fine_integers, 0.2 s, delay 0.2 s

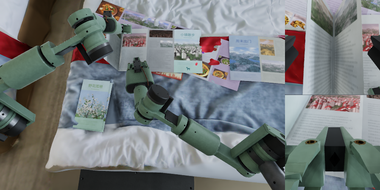R 650 16 44, 80 17 -58, 20 -98 -1, 0. L 737 105 133, 53 1 -85, 2 -100 0, 75. Camera 302 -70 734, 27 7 -96, 7 -100 -6
65002,1587,4442,-26905,-2700,-13908,0,73699,10479,13252,-30141,-316,-8613,7540

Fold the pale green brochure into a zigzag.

64888,1553,4098,-26942,-2659,-13897,0,73727,10566,12524,-30089,-336,-8612,7540
